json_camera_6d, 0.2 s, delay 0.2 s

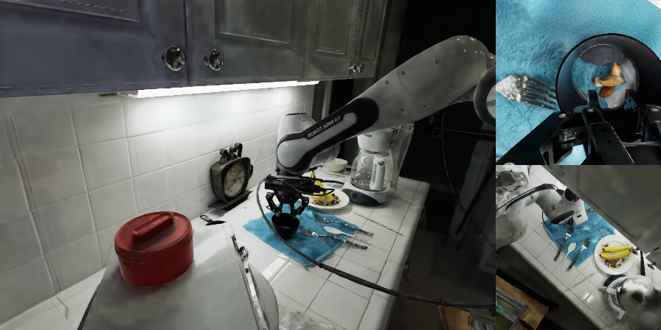R 121 178 871, -3 94 35, -97 -10 20, 25. Camera 506, 2 -94 -34
{"arm": {"position": [0.121, 0.178, 0.871], "rotation": [-0.221, 0.336, -0.916, -0.975, -0.100, 0.199], "gripper": 0.025}}

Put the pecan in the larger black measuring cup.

{"arm": {"position": [0.130, 0.132, 0.847], "rotation": [-0.225, 0.330, -0.917, -0.974, -0.094, 0.206], "gripper": 0.069}}
